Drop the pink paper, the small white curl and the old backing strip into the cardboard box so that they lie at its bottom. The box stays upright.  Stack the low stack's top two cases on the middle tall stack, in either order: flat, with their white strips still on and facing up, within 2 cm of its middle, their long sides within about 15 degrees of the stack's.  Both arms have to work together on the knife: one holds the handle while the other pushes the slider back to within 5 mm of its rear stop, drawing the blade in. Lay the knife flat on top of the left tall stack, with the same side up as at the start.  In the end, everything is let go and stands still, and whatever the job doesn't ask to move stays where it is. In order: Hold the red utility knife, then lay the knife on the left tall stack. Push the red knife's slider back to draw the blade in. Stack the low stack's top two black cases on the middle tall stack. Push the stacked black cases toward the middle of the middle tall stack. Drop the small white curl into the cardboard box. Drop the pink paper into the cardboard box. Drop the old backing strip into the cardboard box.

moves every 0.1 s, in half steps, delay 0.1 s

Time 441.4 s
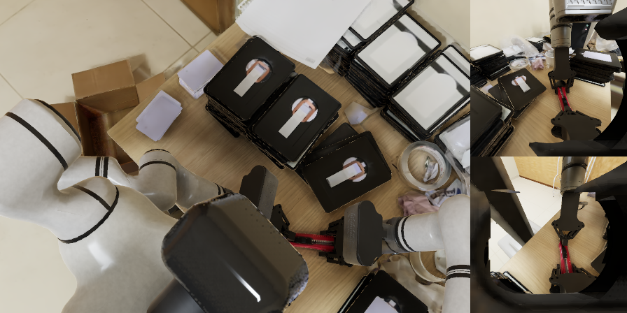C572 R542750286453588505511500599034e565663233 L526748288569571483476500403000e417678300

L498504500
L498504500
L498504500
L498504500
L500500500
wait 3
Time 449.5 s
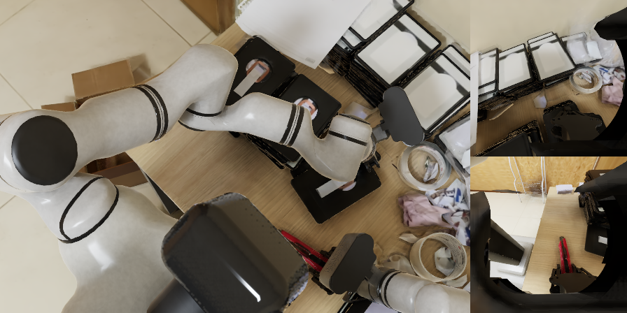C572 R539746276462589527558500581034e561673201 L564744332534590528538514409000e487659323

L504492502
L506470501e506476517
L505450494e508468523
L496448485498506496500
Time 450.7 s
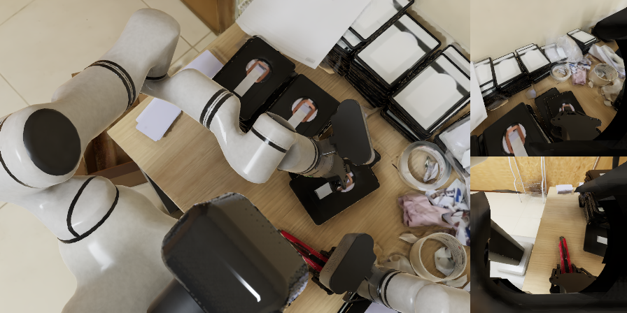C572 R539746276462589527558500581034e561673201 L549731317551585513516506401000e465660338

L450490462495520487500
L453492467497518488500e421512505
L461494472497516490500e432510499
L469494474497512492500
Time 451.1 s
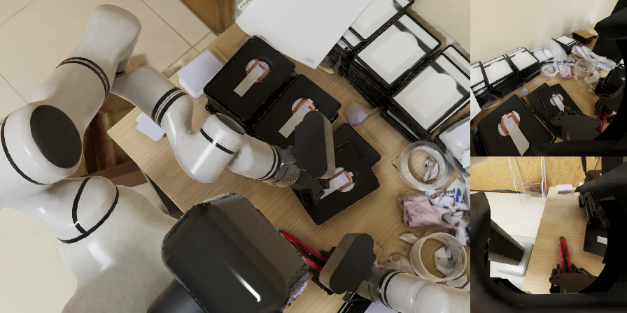C572 R539746276462589527558500581034e561673201 L539729309559581503502503400000e451662340

L483496486498506496500
L487496489498506496500
L488494485498508496500
L483496486496506496500
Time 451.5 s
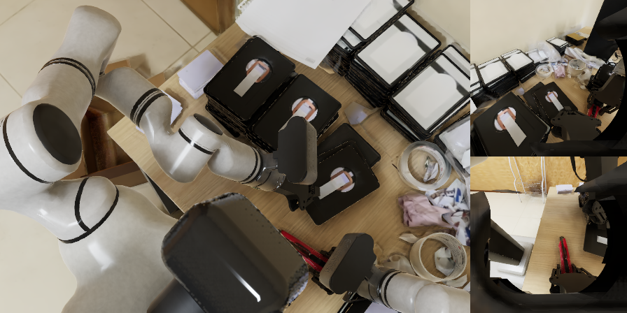C572 R539746276462589527558500581034e561673201 L535729305561579499496502400000e444662340

L489496489498506496500e469508491
L487498491498506498500e471510489
L490496485496504498500
L490496485496504496500
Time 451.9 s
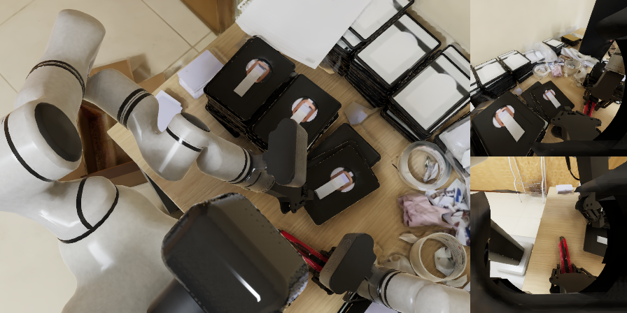C572 R539746276462589527558500581034e561673201 L533728304563578496492501400000e438663339

L491496487498504496500
L495496493
L500496496
hold
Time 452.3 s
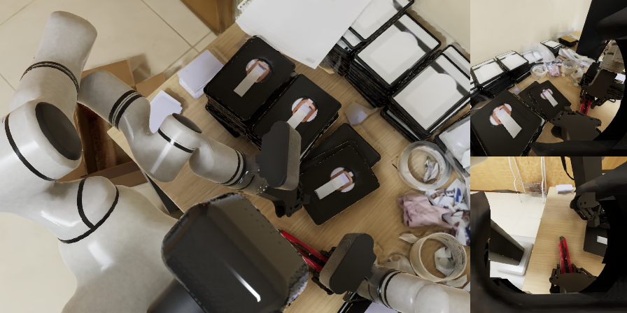C572 R539746276462589527558500581034e561673201 L531728302564577494491500400000e436663338

L500498496
L500498496
L502498496
hold
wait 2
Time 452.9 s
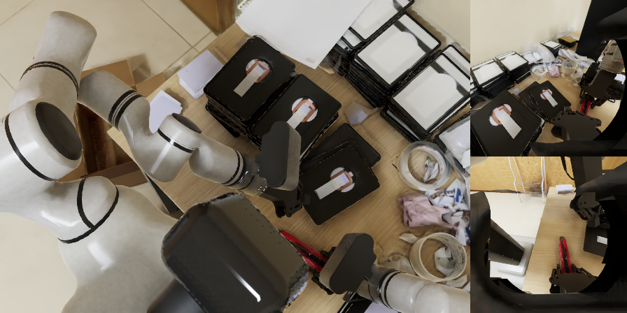C572 R539746276462589527558500581034e561673201 L531728302564577494490500400000e435663338

hold
L494500503509508495514
L485500504515514490506
L479504510517514490505
L481504512517514488500e434514461
L483502512519514488505e417528430
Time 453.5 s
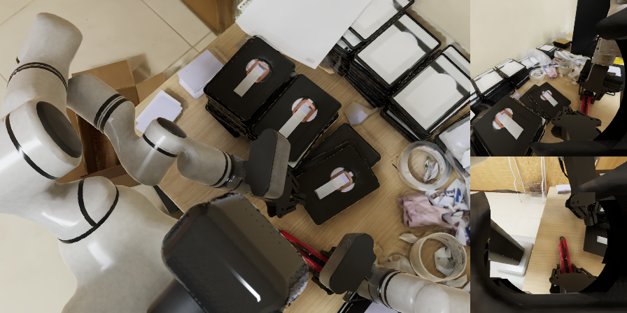C572 R539746276462589527558500581034e561673201 L529728303569572495480512403005e428663336

L477508508515510490505
R504482498 L480506502513510489505
R506464497 L481506508515510490500
R511450495 L481506508515512488505
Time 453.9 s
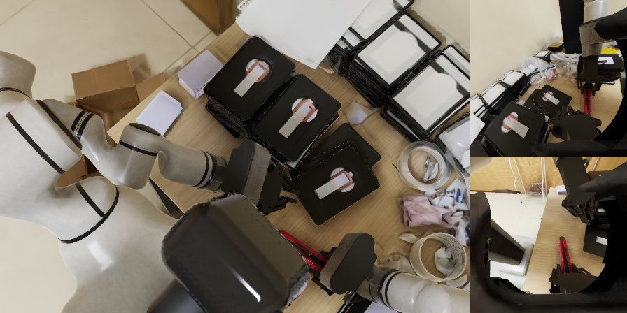C572 R539744276462589527558500581034e562672201 L525728304575567497471528408010e413666323

R511448493 L481504508515512488500
R511448493 L477506510515512490506
R511448493 L479506508517514490500
R511448493 L479506510519514490505
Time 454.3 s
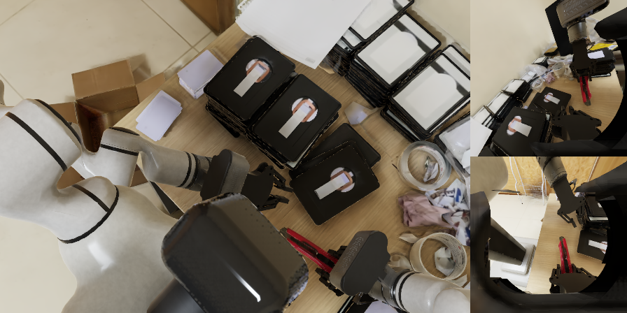C572 R540733275462588527558500581034e566669201 L522728305580560496465541416016e405664316

R509450495 L481504510517512488500
R504450496500504500490 L481506510517512488505
R502450498500508500490 L483506508517514490500
R495448506502518500490 L485504506517514490506
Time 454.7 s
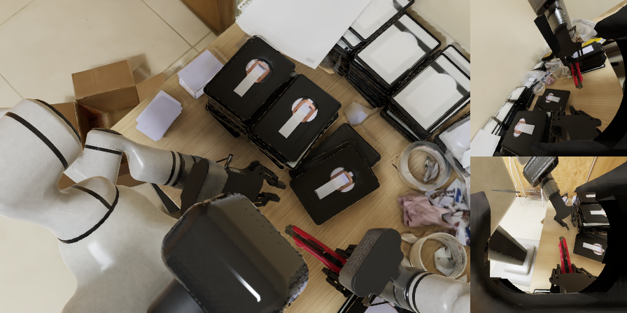C572 R541723274463588528561500580034e569666201 L519729307585553495461556426021e401661313

R491446511502528500490 L487506507517514490500
R481454522500530500490 L487506505517514490505
R478464534500530498490 L489504505517516488500
R475472544502522498490 L491504505520514486506
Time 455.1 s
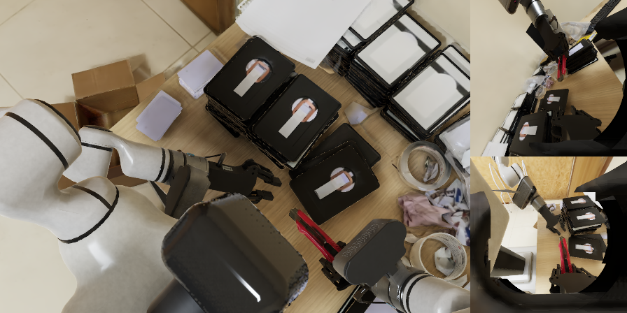C572 R539713277469588535576501565034e570665203 L517730308588546493459568439027e400660314

R475482542502516498490 L491506507522512486505
R473486547500516498490 L493506505522508484507e507512493
R470488551500516500490 L495508506526506483505e509518487
R468488557502516500490e478508568 L503508506524504481508
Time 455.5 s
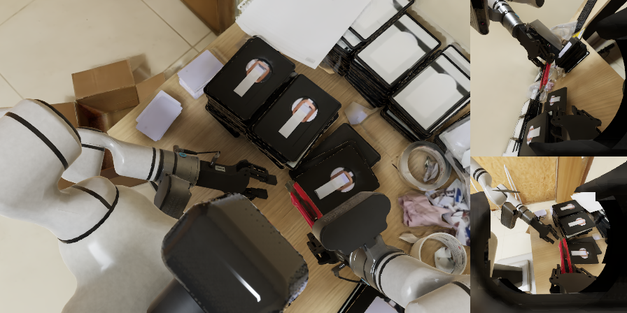C572 R534709286475588539585500553034e569666214 L515731309592538492462582457034e401661313

R470490557502518500490 L508506505524504481506
R466488557502516500490 L512506503526504481508
R470490551500516498490 L512506501524504481505
R480492534500508498490 L510504497513504487500e527518511
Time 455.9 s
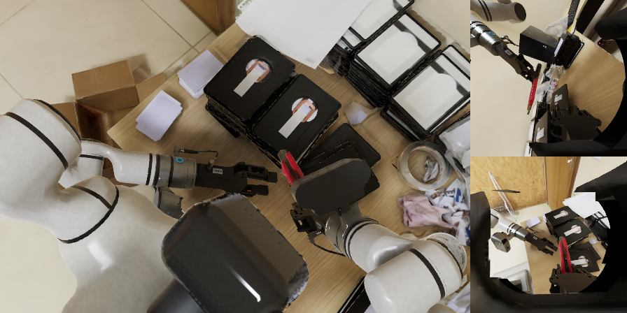C572 R528707298481588543592500540034e565667227 L515733311596527495473593475043e405667309

R483494528500506500490e502480532 L512500497511504489506e526512521
R487496527500510500490e507476529 L509502509513502489505
R487494527500508498490 L508506503513502491500
R491496523500506498490 L508500497509502493500
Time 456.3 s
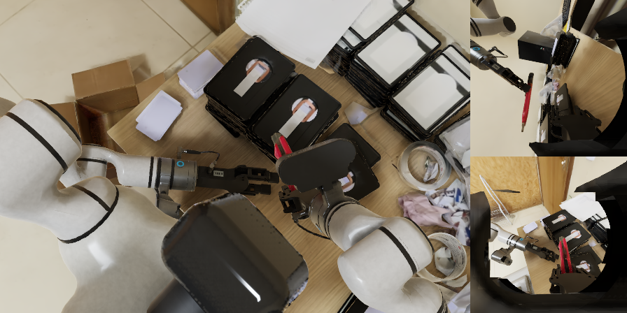C572 R524706304484588544594500534034e564664234 L517734312598520495479597486049e410671310

R490496517 L506500499507502495500e518506516
R492498513500504500490e511482513 L506502501509502493505e524508521
R495498511e513478513 L507502509511500493505
R497498512500504498490 L508504503511502491500
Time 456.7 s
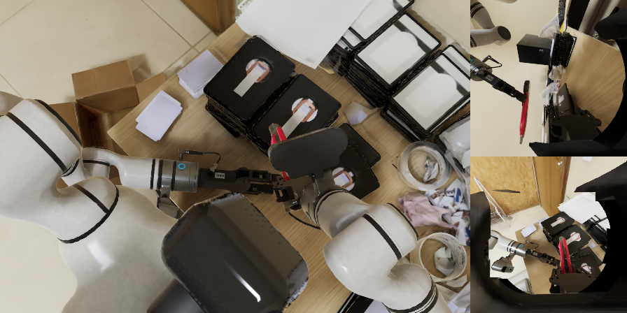C572 R522705307485588545595500531034e564661239 L518734312599516495484598494052e414673312

R494498513 L508504499511502491500
R493498511500504500490 L510502497509502493500
R497500508e510486505 L507498495505502494500e521506510
Re512486501 Le511500513
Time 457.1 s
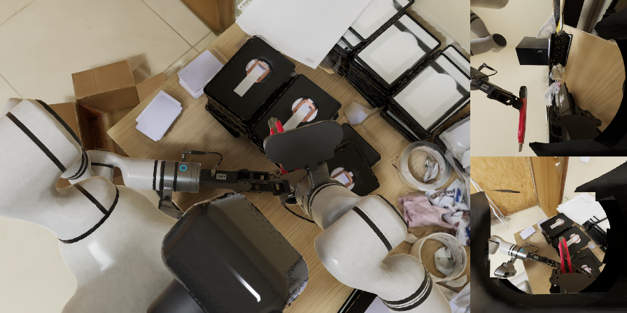C572 R521705309487588545596500528034e563660241 L519735311599512495488599501053e419676311

R504500500 L503498506
L500502504
hold
hold
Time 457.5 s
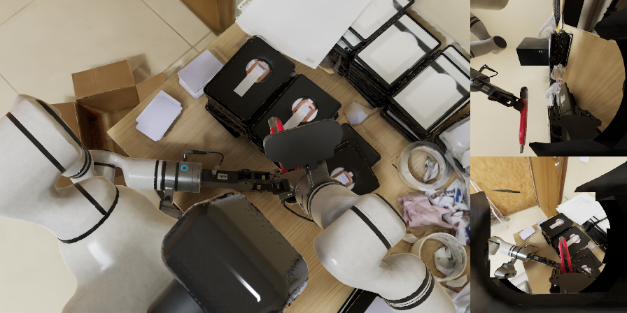C572 R521705309487588545596500528034e565658241 L519735312599511495490599501053e420676312

hold
hold
hold
hold
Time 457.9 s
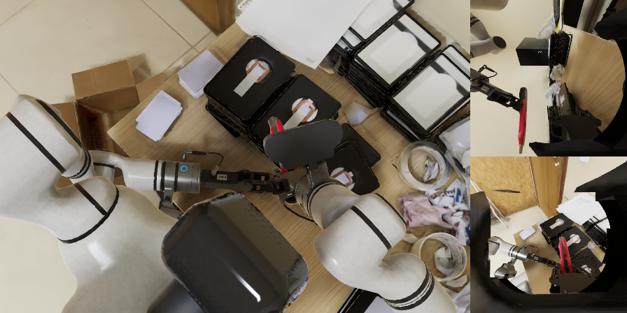C572 R521705309487588545596500528034e564658242 L519735312599511495489599501053e420676312

R491502525500504500490
R480506550500508500490
R469504563502508500490
R469504561502508500490e477470548
R469504561500508500490e479462548
